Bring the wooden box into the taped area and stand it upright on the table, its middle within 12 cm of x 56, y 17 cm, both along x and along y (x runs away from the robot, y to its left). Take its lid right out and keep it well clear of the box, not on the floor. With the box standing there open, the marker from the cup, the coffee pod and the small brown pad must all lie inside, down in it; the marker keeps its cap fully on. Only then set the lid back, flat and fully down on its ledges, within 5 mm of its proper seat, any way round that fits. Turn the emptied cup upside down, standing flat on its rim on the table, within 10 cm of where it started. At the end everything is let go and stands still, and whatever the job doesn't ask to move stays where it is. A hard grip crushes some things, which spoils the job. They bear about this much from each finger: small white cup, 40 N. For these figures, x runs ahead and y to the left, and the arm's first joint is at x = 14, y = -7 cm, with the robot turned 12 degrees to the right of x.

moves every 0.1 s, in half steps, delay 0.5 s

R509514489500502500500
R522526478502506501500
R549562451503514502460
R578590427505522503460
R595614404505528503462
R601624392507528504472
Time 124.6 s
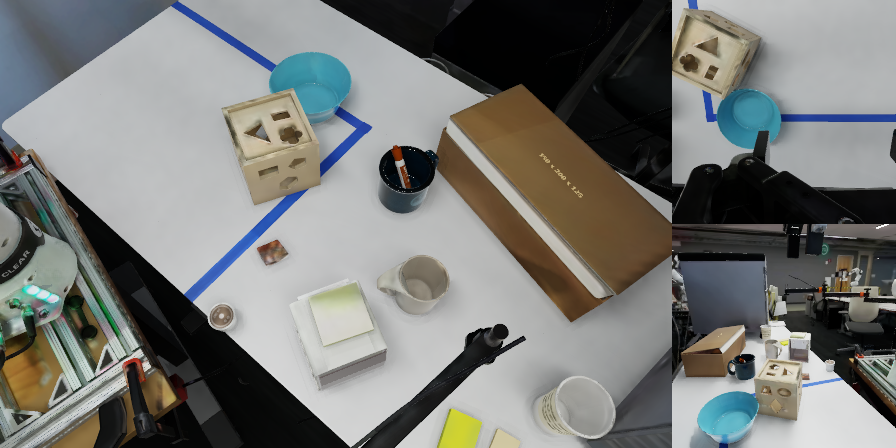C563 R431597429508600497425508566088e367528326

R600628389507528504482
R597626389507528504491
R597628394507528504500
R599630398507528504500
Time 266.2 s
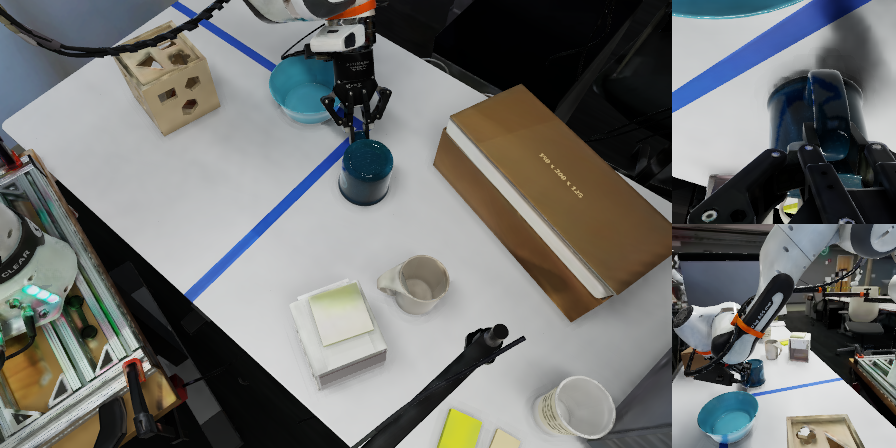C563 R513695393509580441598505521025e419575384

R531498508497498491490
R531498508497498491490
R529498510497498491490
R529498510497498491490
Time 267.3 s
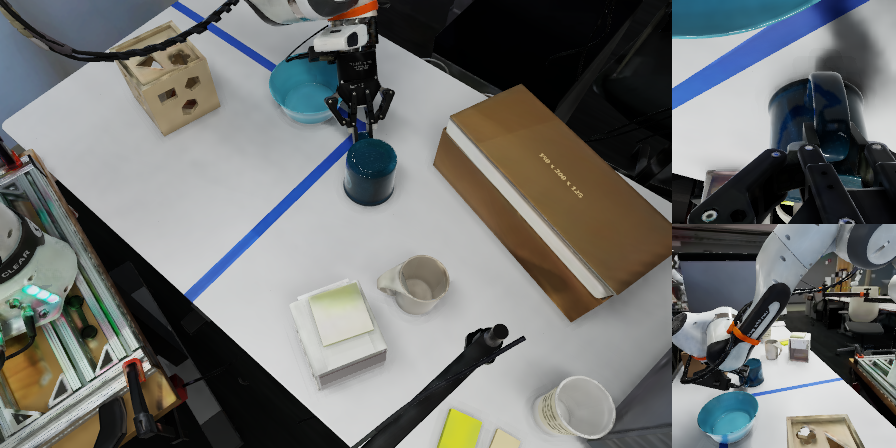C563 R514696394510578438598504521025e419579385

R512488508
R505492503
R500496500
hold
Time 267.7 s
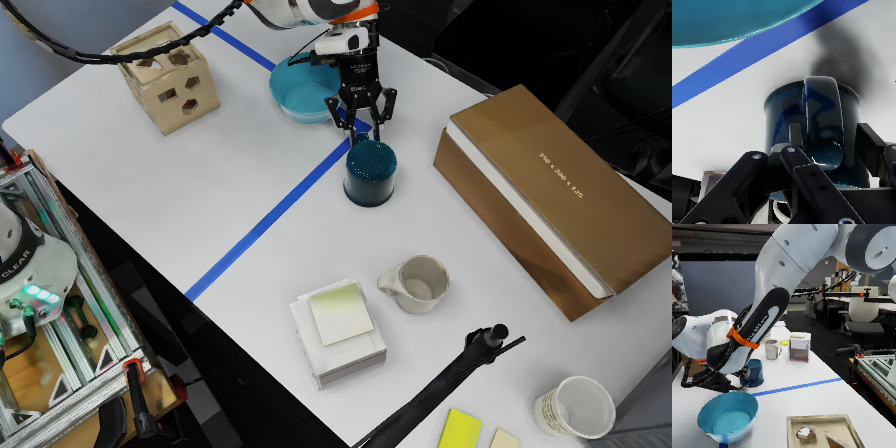C563 R516697394512577437598503521045e420581386

hold
hold
R496488507
R494476516
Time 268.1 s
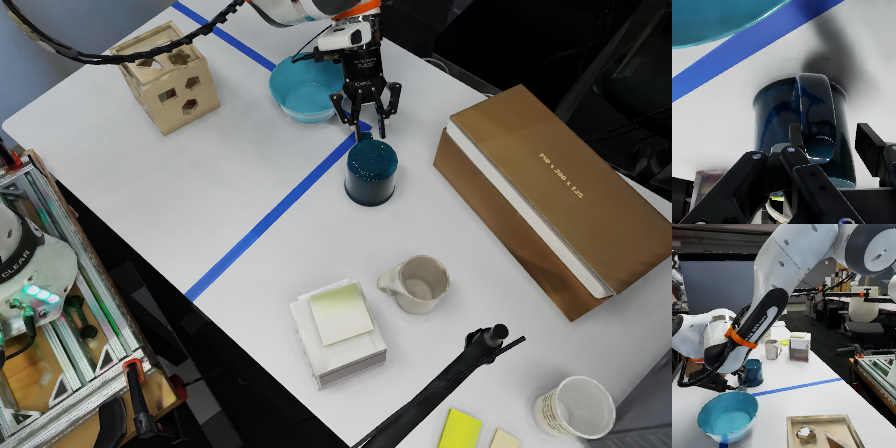C563 R518696395514576437598500522045e420582386

R490450534
R482428548
R477400549
R476384544
R476384529
R477394516
R479420506500500507500
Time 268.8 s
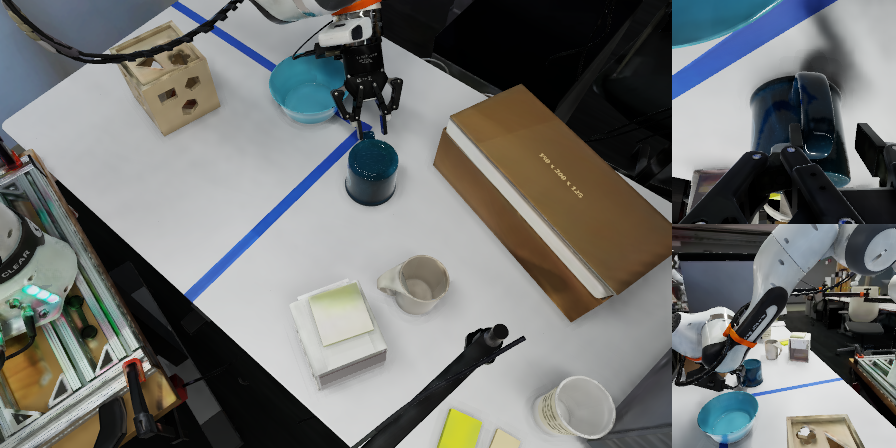C563 R519693398515576437597499523045e420581386

R480444501499500509500
R479468498497500508500
R481484497497498508500
R482492498497498508500
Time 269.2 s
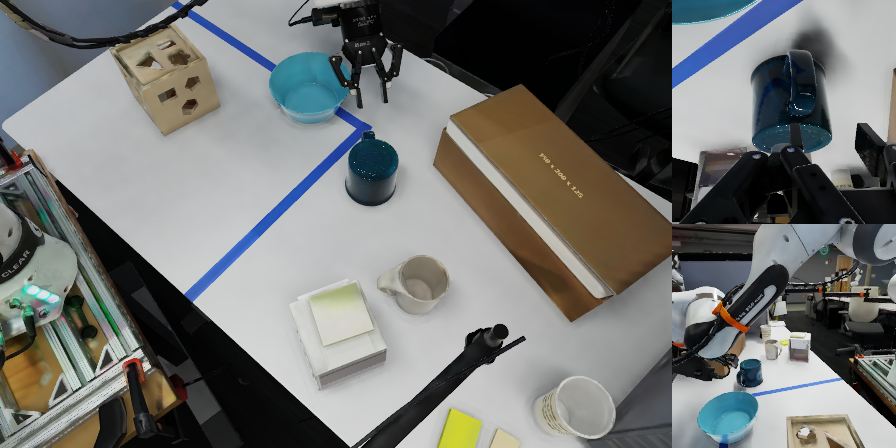C563 R518678405516576437598497522045e417577386

R482492498497498508500
R482494498497498508500
R481494499497498508500
R483494501498498506500
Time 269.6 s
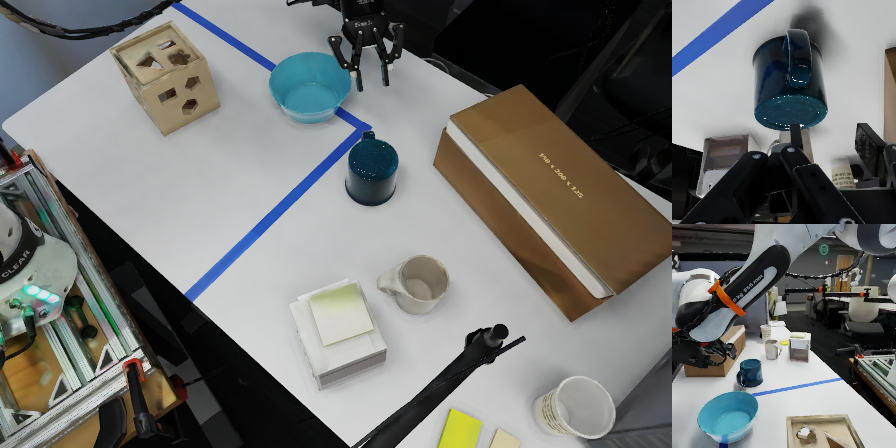C563 R518670406516577438598497521045e416573385

R487494501
R493496500
R496498499
hold
R497502498
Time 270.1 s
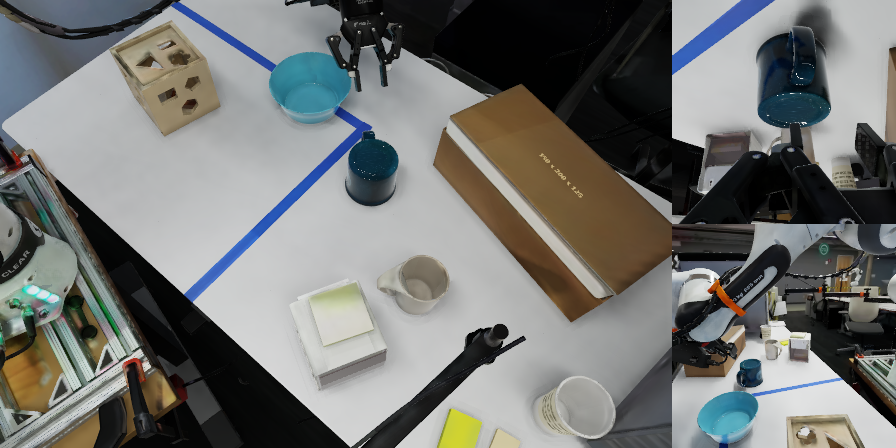C563 R517670405515576437598499522045e416573385

R497504498
R497504498
R497504498
hold
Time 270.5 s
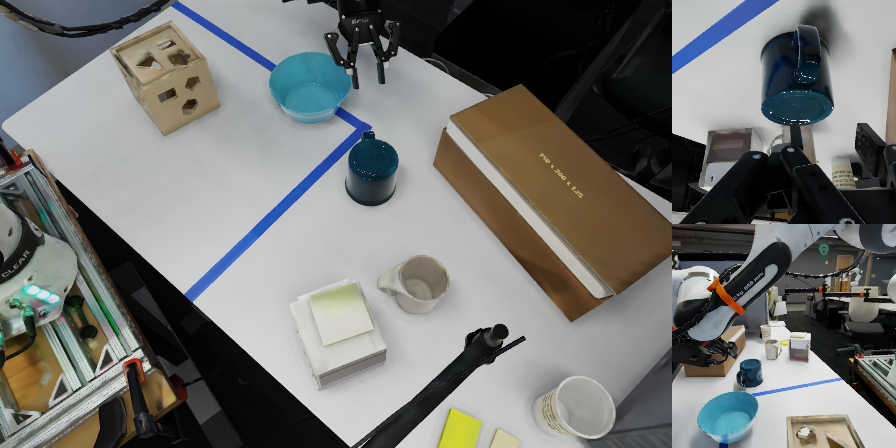C563 R516669406515576436597500523045e415572385

hold
hold
hold
hold
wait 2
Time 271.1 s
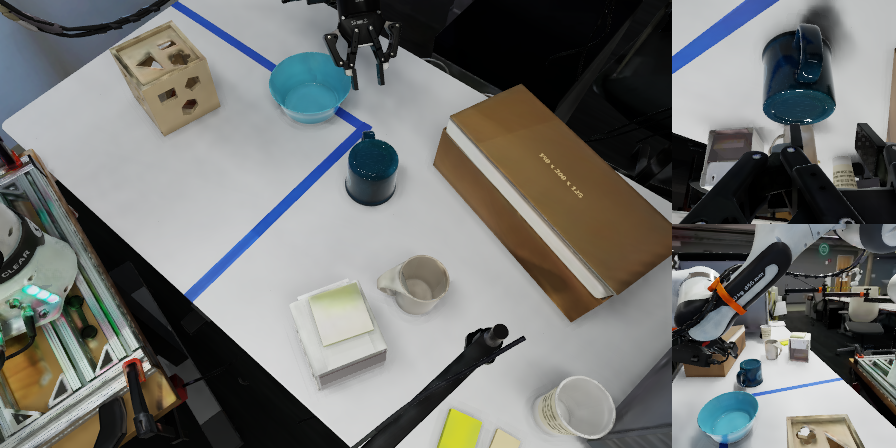C563 R516669405514576436597501522045e415572385

hold
hold
hold
hold
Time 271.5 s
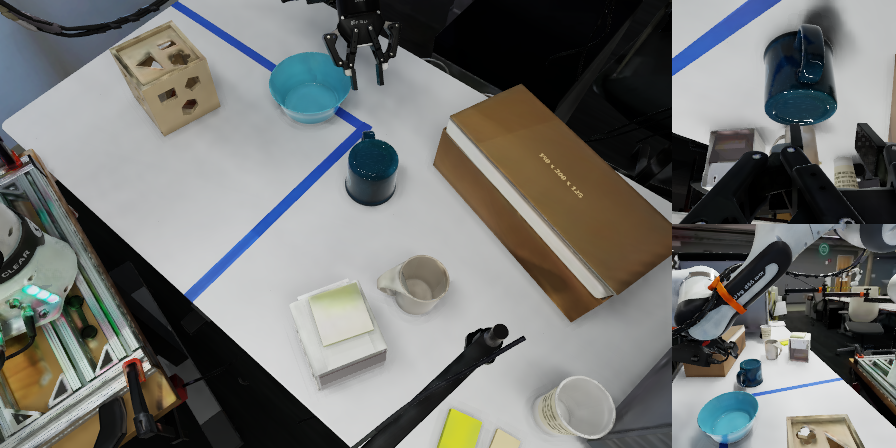C563 R516669405514576437598501522045e415572385

hold
hold
hold
hold
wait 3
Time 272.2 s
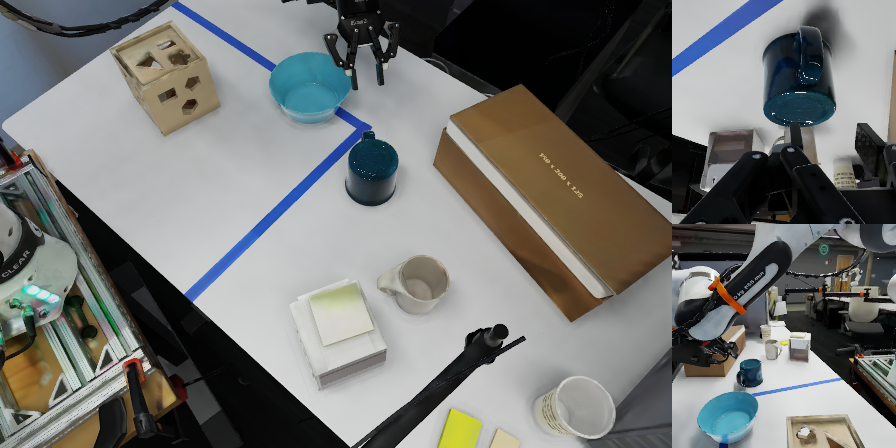C563 R516669405514576437597501522045e415572385

done
